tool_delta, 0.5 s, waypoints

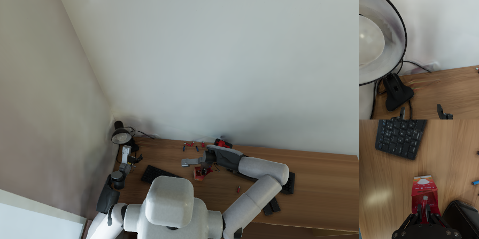R 173 1227 409, -4 100 3, 5 -3 100, 9. L -258 1235 514, 17 58 80, 98 0 -21, 70. Camera 1362, 2 84 54, 100 -3 0

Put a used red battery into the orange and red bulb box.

R499498532501500500491 L500500500500500500501
